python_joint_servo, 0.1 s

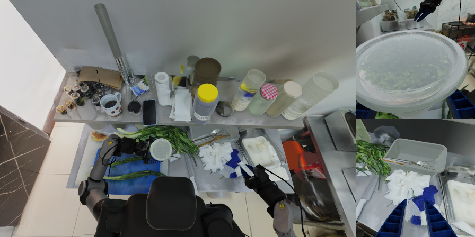R joints 62 -49 -69 -130 56 -57 43, 244 -410 249, 75 32 -59, 40 -92 2, 31. L joints -28 44 -3 -107 -64 -80 -29, 316 46 245, -11 -96 -26, -99 12 -2, 89. Camera 43 -39 1222, 45 0 -89, 2 -100 1
right.servo_j([1.079, -0.848, -1.210, -2.275, 0.983, -0.989, 0.748])
right.gripper.move(0.031)
left.servo_j([-0.485, 0.774, -0.061, -1.873, -1.112, -1.401, -0.499])
left.gripper.move(0.089)

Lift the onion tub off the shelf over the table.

right.gripper.move(0.030)
left.servo_j([-0.567, 0.760, -0.269, -1.769, -1.046, -1.398, -0.339])
left.gripper.move(0.049)
